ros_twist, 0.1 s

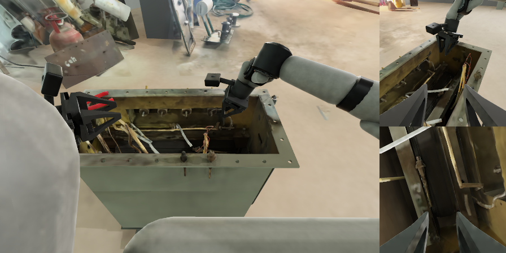R 535 -56 671, 11 32 -94, 96 -27 2, 30. L 376 231 811, 47 -86 -17, -88 -48 -1, 40. Base. Camera 63 59 1086, 70 0 -72, 1 -100 0

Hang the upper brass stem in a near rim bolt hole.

right_twist: {linear: {x: -0.044, y: 0.090, z: -0.031}, angular: {x: -0.57, y: 0.18, z: 0.41}}
right_gripper: {position: 0.030}
left_twist: {linear: {x: 0.000, y: 0.000, z: 0.000}, angular: {x: 0.00, y: 0.00, z: 0.00}}
left_gripper: {position: 0.042}
cmd_vel: {linear: {x: 0.000, y: 0.000}, angular: {z: 0.00}}
